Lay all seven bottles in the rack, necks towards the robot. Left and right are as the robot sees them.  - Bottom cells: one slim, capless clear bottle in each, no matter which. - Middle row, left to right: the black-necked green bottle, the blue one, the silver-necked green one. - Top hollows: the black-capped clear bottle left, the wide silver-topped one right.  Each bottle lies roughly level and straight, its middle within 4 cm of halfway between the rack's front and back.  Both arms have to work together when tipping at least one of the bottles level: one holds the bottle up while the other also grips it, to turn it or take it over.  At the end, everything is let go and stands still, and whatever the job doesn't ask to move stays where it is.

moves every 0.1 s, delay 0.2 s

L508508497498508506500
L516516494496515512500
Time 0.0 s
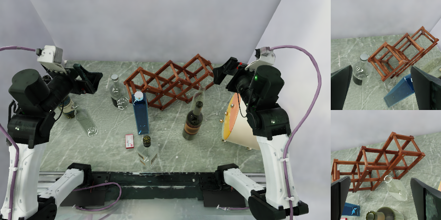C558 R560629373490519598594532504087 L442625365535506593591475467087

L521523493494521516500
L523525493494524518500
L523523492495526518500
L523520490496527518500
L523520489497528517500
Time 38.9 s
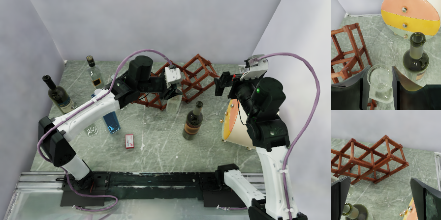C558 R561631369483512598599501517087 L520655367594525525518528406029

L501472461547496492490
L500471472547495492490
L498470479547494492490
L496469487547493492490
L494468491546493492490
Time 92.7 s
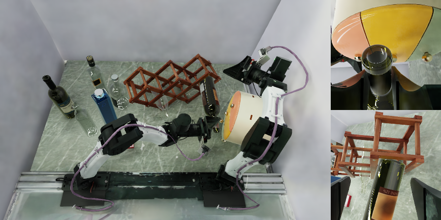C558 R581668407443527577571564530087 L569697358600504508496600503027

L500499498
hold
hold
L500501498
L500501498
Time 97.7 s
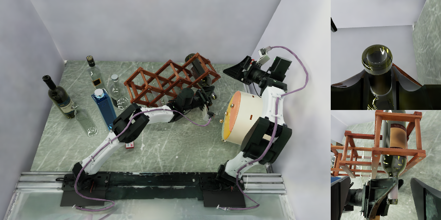C558 R581668407443528577571564530087 L570699404593503535496600501027

L495577495477499516490
L495577495477498516490
L495577495477498516490
L498539498490499508490
L501500499502500500490
L501500499502500500531
L501502499501500501531
L501502499500500502530
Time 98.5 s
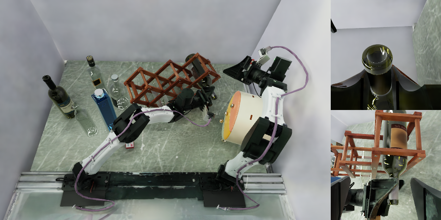C558 R581668407443528577571564530087 L570699404593501536498600502028

L501506499498500503500
L501510499496500504500
L501511499496500504500
L501511499495500504500
L500511499496500504500
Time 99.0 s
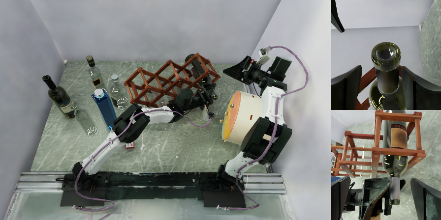C558 R581668407443528577571564530087 L570697404593498536500600506057

L500510500496500504500
L500507500497500503500
L500504500
hold
L499497500
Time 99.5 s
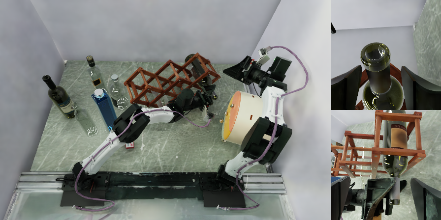C558 R581668407443528577571564530087 L570700404593503536496600502057

L499495500
L499495500
L500495499
L500495500
L500495500
L500495500
L500495500
L500496500
L500495500
L500496499
L500496500
L500496500
L499496500
L500496500
L500496500
L500496500
L500496500
L500497500
L500497500
L500497499
L500497499
L500498500
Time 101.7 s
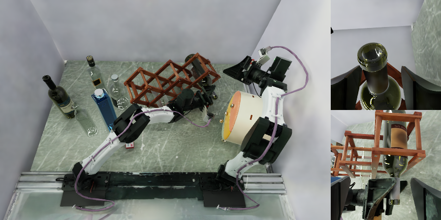C558 R581668407443528577571564530087 L570700404593503536496600502057

L493495497501500499517
L486492493502500498517
L479493489501500498512
L476495487
L473500489498499499500
L471507490495499501500
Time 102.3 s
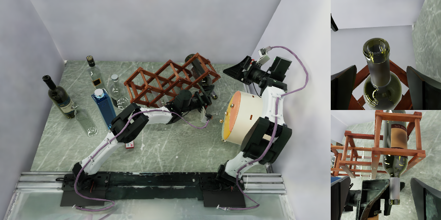C558 R581668407443528577571564530087 L566699401593502535497600503074

L461513488485497505500
L453515486477494509500
L446497482472494509500
L444481479469493508500
L443474479468494507484
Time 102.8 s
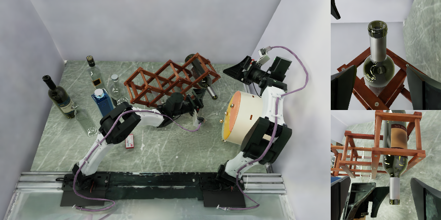C558 R581668407443528577571564530087 L553698394592511537493599488074

L442479479466495507484
L440487486464495508488
L439495490463495509500
L437503494462496509500
L437501496462496508500
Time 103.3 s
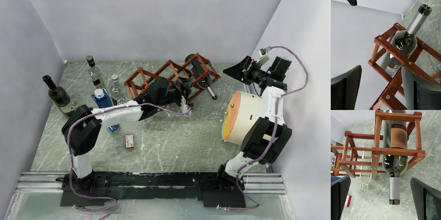C558 R581668407443528577571564530087 L532670389590518540499592461059

L436500498463497506500
L435502497463497505500
L434512498462497505500
L434521499460497505500
L434527499460497505500
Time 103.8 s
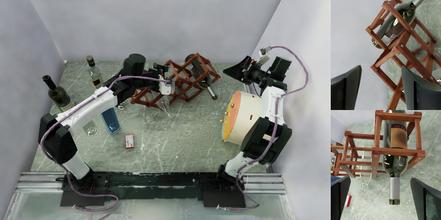C558 R581668407443528577571564530087 L506657394586531541504576435059

L434529499459497503500
L435533498461497502500
L435538499462498501500
L436545498461497500500
L436546497462497498500
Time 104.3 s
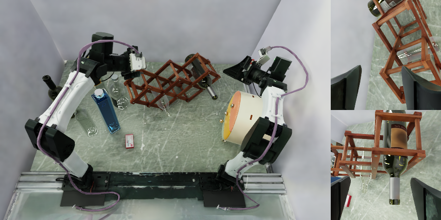C558 R581668407443528577571564530087 L477653400581542542515554417059

L438550494464496497500
L441553491465496496500
L447562489466496495500
L452567491467495494500
L469566489470497494500
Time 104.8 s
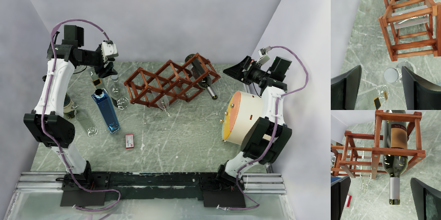C558 R581668407443528577571564530087 L447664404574555538531523408059

L484562487473499494500
L499549486479502494500
L505537487484504494500
L507527489487504494500
L507525490488504494500
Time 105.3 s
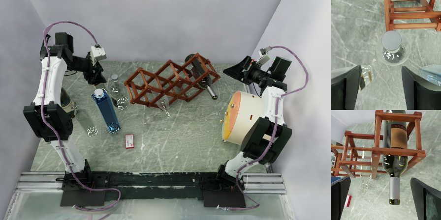C558 R581668407443528577571564530087 L439675403572560534536509407059

L507525490488504494500
L507525490488504494500
L506523491489504495500
L504516492492503496500
L502505494496501498500
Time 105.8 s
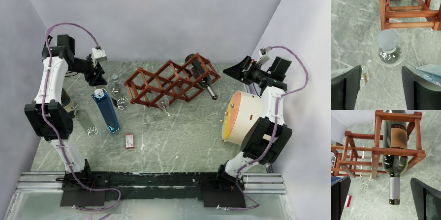C558 R581668407443528577571564530087 L440680402575560528534501406059

L501498496
L500495499
L499495500
L499496500
L499496500
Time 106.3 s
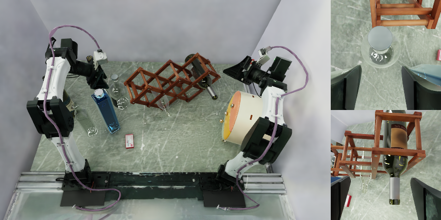C558 R581668407443528577571564530087 L441682401577559524533496406059

L499496500
L499496500
L499496500
L499496500
L499496500
L499497501
hold
L499501502
L499501502
L499501502
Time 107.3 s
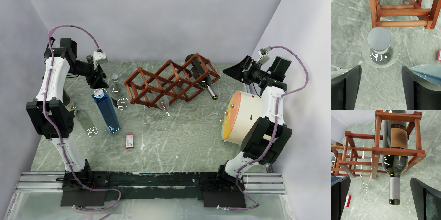C558 R581668407443528577571564530087 L441681400577559525533497406059

L499501502
L505506508502499501500
L512510515503498501500
L519516515503498501500
L525517512
L527515509502501501500
L525511508
L518508507502501501500
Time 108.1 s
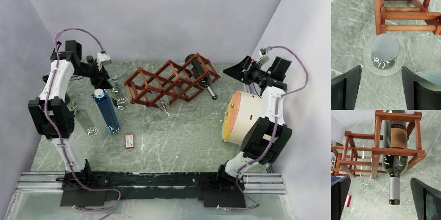C558 R581668407443528577571564530087 L447688404577559526535497406059

L515510504500501501500
L511507501
L508506501
L506506500
L505505500
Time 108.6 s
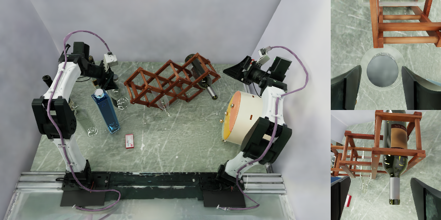C558 R581668407443528577571564530087 L450689405577558527534497406059

L505506500
L505506499
L504505499500501502460
L503505499500501502460
L500502500500500501460
L500501499499500500471
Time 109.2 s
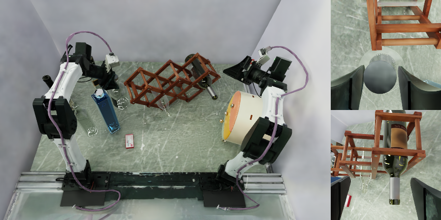C558 R581668407443528577571564530087 L451690405577559526534498406030

L500501500499500500471
L500501500499500500471
L500501500
L500501500
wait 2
L498472499508502497490
L497443499516504493490
L487432496518501495490
L480421493519498497490
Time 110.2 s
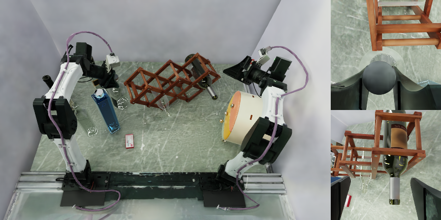C558 R581668407443528577571564530087 L451690404577559526533498406030

L478401495526495499490
L481384494532494501490
L494368495540494503490
L505360495545495504490
L514351499552495504490
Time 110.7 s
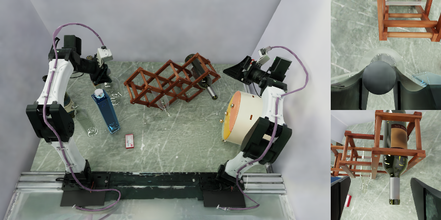C558 R581668407443528577571564530087 L444671403572559538540510409030

L521345504558495504490
L529342504561494503490
L530337503566493502490
L528343502566491501490
L525348499566490500490
